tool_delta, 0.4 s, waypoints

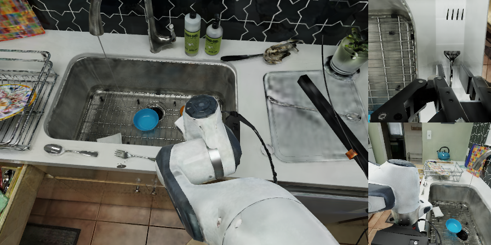R 65 754 267, 8 100 0, -11 1 -99, 27. Camera 1012, 0 88 48, 100 0 0

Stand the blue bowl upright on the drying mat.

R474473449502501515515
